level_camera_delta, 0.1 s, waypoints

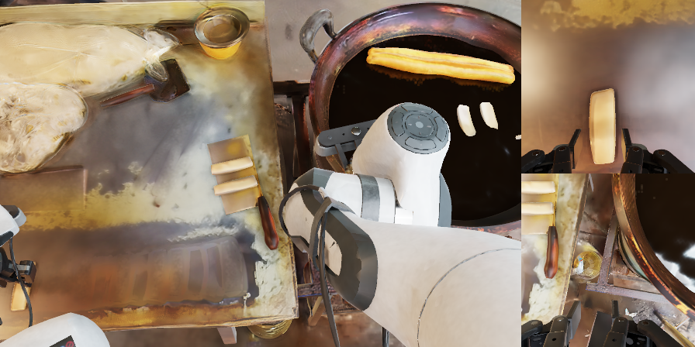R 156 776 341, -4 99 16, 97 0 26, 38. L -490 934 250, 1 100 -2, 100 -1 -1, 47. Camera 970, 0 88 47, 100 0 0

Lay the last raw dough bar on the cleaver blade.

R500500500500501501499 L500506499501500500499
